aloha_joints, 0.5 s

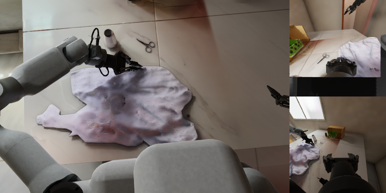R joints 41 -55 -66 123 55 -33 -52, 293 -448 219, 74 33 -59, 39 -92 -2, 89. L joints 156 48 -89 -84 -58 -11 40, 435 4 24, -11 -82 -56, -99 13 -1, 9. Camera 113 19 1175, 17 -2 -98, -9 -100 0
[2.723, 0.843, -1.557, -1.475, -1.009, -0.188, 0.704, 0.11, 0.714, -0.952, -1.148, 2.153, 0.961, -0.569, -0.907, 1.00]

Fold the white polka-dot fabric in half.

[2.643, 0.772, -1.501, -1.597, -0.950, -0.246, 0.598, 0.00, 0.714, -0.952, -1.148, 2.153, 0.961, -0.569, -0.907, 1.00]
